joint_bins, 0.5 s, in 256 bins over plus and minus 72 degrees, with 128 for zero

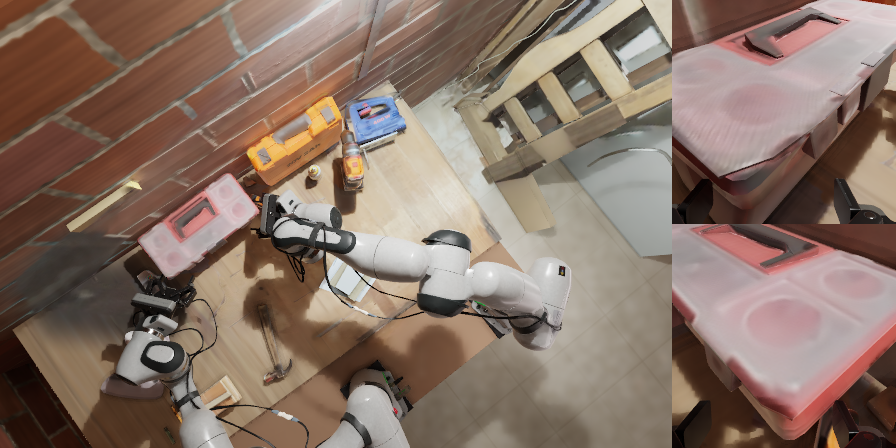R joints 34 56 7 -71 99 176 -110, 726 229 90, 57 59 -57, 74 -68 3, 90. L joints -101 -75 115 -85 7 135 89, 716 536 103, 54 -64 -55, -77 -64 -1, 90. Camera 449 85 1373, 6 -5 -100, -61 -79 0

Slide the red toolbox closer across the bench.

125 127 129 125 129 121 124 254 127 126 127 132 129 122 128 255
